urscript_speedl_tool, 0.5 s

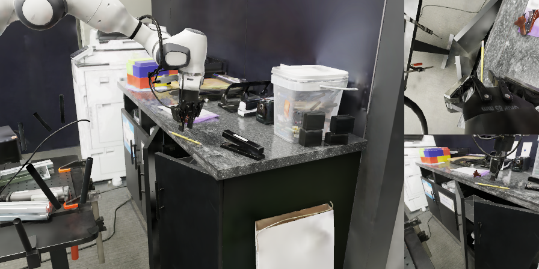R -60 425 1264, -12 98 12, 72 0 69, 34. Camera 579, 0 34 94, 100 0 0

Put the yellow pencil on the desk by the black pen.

speedl(in_tool([0.004, 0.009, 0.015, 0.00, 0.00, 0.00]), a=5)
rq_move(150)
